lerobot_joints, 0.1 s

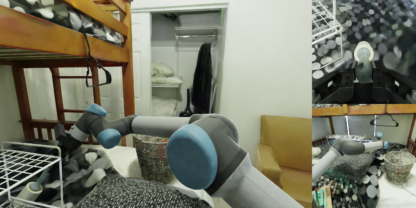R joints -160 -29 38 -124 -55 -71, 784 578 214, 13 65 -75, 97 7 23, 25. Camera 54 511 592, 85 -49 -20, -50 -87 -1
{"j1.pos": -160.0, "j2.pos": -29.0, "j3.pos": 38.2, "j4.pos": -124.1, "j5.pos": -55.5, "j6.pos": -70.7, "grip.pos": 29}

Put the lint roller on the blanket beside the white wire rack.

{"j1.pos": -160.5, "j2.pos": -28.9, "j3.pos": 37.1, "j4.pos": -116.8, "j5.pos": -62.4, "j6.pos": -80.3, "grip.pos": 0}
